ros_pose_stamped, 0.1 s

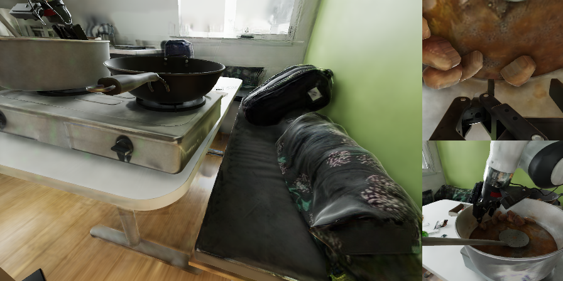R 571 398 227, 38 8 -92, -16 99 1, 68. Camera 259 -478 287, 71 50 -50, 60 -80 5
pose: {position: {x: 0.5711, y: 0.3976, z: 0.2266}, orientation: {x: -0.079, y: 0.977, z: 0.023, w: 0.199}}
gripper: {position: 0.0683}

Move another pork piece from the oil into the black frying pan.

pose: {position: {x: 0.5828, y: 0.4029, z: 0.2033}, orientation: {x: -0.079, y: 0.977, z: 0.025, w: 0.198}}
gripper: {position: 0.0680}
